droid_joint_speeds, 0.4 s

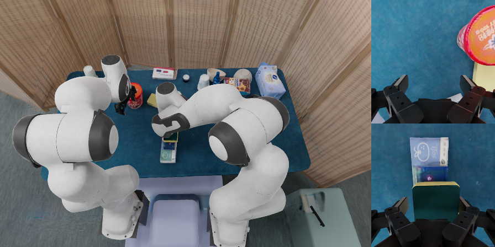R joints 12 10 28 -138 -9 147 -2, 378 68 105, 0 0 -100, 6 -100 0, 81. L joints 25 -8 -21 -147 -4 139 -107, 440 281 172, 0 0 -100, 94 -35 0, 85. Camera -154 -42 1141, 48 3 -88, 8 -100 1

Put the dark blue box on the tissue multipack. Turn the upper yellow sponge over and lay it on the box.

[-0.02, -0.11, 0.03, -0.01, 0.10, -0.09, -0.08, 0.00, -0.06, 0.41, -0.14, 0.28, 0.24, 0.09, -0.39, 0.00]
